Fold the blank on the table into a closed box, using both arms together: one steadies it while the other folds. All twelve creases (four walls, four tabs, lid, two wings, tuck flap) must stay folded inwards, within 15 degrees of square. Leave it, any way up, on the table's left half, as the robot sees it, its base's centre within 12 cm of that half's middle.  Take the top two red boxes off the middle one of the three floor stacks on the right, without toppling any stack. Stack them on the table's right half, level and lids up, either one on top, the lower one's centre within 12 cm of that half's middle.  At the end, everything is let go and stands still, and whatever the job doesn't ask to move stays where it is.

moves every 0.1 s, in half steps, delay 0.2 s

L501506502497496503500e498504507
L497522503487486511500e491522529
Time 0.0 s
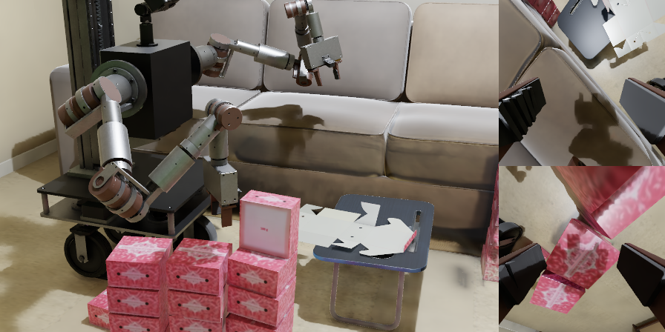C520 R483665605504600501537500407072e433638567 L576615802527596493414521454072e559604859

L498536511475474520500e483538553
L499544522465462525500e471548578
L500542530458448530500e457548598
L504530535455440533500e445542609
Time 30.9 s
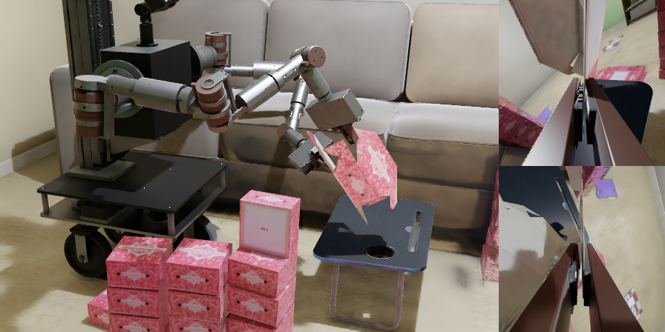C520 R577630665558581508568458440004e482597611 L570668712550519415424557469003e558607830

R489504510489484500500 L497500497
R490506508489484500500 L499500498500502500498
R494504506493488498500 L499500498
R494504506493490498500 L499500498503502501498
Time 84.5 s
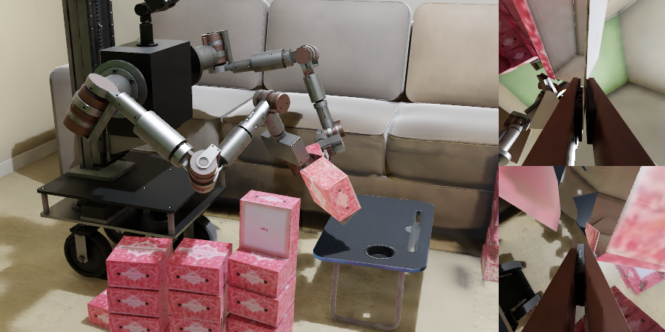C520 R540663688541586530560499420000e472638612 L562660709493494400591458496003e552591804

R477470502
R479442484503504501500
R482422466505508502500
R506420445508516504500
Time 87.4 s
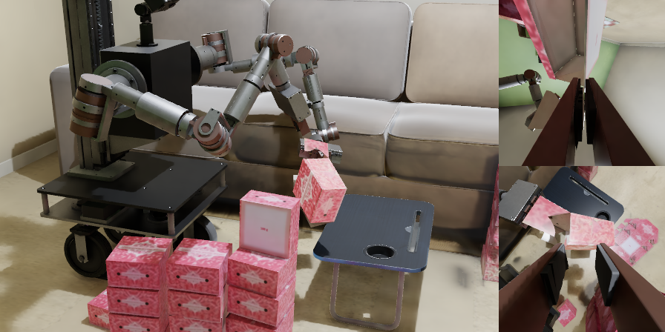C520 R542624674541589521535506406033e482613614 L560662710500496400597525499003e553592807

R504490518496502499507 L498504501501498538498
R505490515494502500508 L498504501501498538498
R506492517494502500507 L499504503501498538498
R504492518496502501509 L499504503503498537498
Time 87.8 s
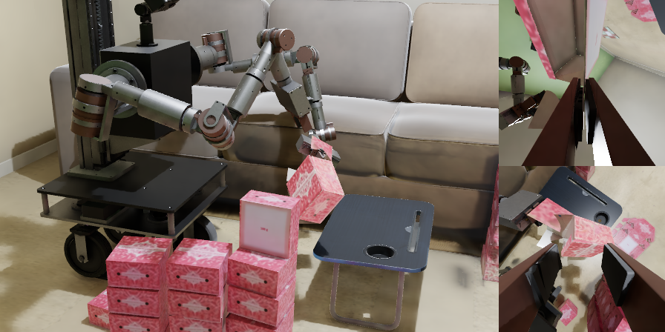C520 R543623677541590517532503405046e483610618 L560662710503497400586552501003e554591809

R504490516496502501507 L499504503503496537498
R505490515496504499508 L499502503500496536498
R504492518496502499507 L499504503500498536498
R504492518494502500508 L498506501501498538498
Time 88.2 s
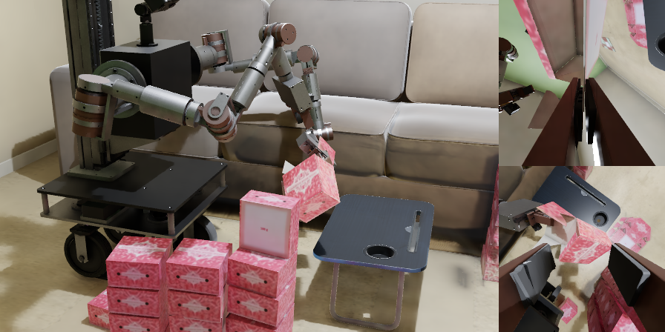C520 R544621680541590513530500405059e485606623 L559664711506500400567574504003e554591811

R505490515494502500507 L498504501501498538498
R506494517496502501506 L499504503501498538498
R507498519496502501500 L499504503501496538498
R507502519496502499500 L499504503498494537498
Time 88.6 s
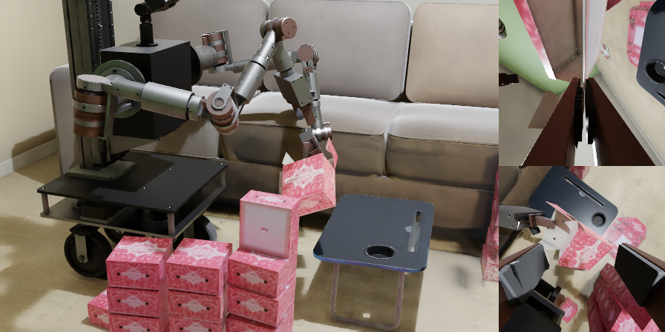C520 R545620684540591508529496404070e486603628 L560665711507503400542590506003e555591812

R507506521496502499500 L499504503496494537498
R510508522494502502500 L499506503496494537498
R509510520494502502500 L498504501496494537498
R507508521496502499500 L498504501496494537498
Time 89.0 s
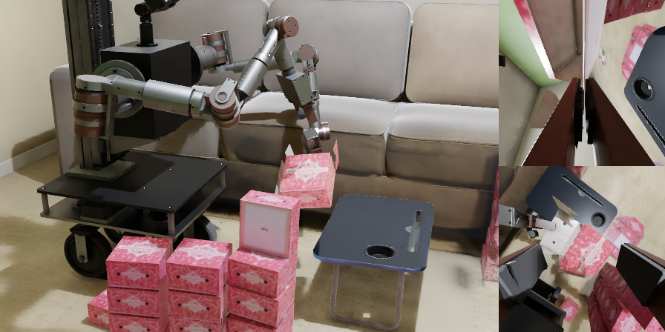C520 R547621688540592504527493404071e487601633 L559665711510504401516599505003e555592814

R507508521496502499500 L499504503496494537498
R508510523494502502500 L499506503496494537498
R509508520494502502500 L499506503496494536498
R505504513 L499502503497496520498
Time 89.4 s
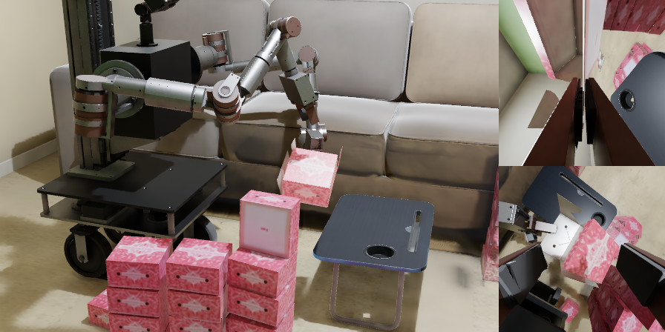C520 R549623692539592500525489404071e487599639 L559666712513505401487599503003e556593817

R504504511497502499500 L498502501498496518498
R507506513 L498504501499496526498
R505506513498502501500 L499504503498496524498
R504506511496502501500 L501502502497496522498
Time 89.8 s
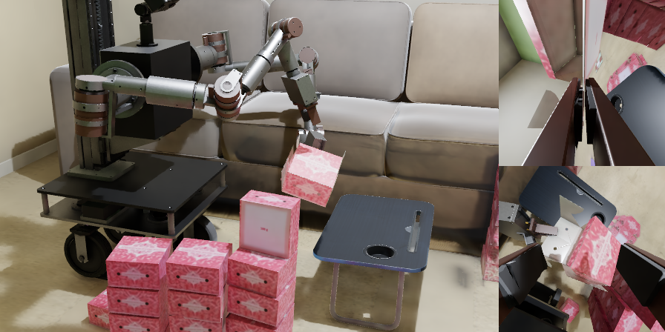C520 R550624695539592498524487404071e487598643 L559667712515506401469595501003e557595818

R504504511 L500502500497496522498
R504504511498500501500 L500502500499496520498
R503504509496502499500 L499502503498498518498
R503504509 L498500501497498516498
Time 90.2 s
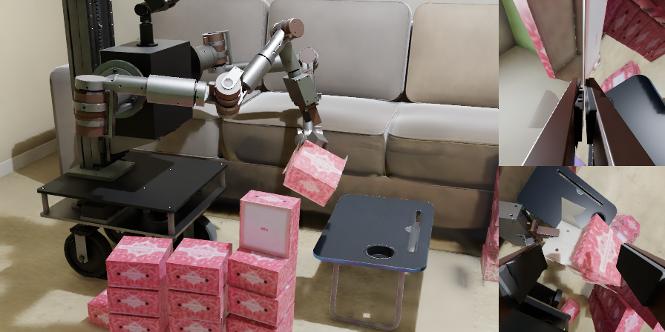C520 R551625698538592495523486404071e487597646 L559667712517507402454589498003e557595819

R503502509 L500502500498498513498
R505502507 L500502500498498513498
R502502506498500501500 L501502502498498513498
R502504506 L501502502500498511498
